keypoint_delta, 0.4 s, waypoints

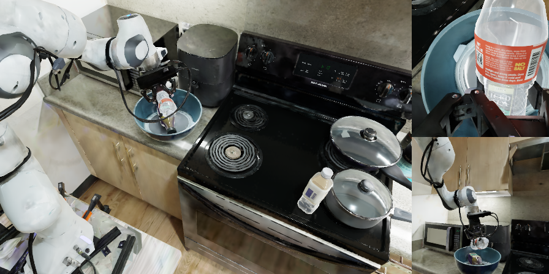R -153 707 803, 24 97 -7, -91 20 -36, 51. Camera 853, 1 75 66, 100 -1 0

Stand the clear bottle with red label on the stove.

R601508441521464424601450439
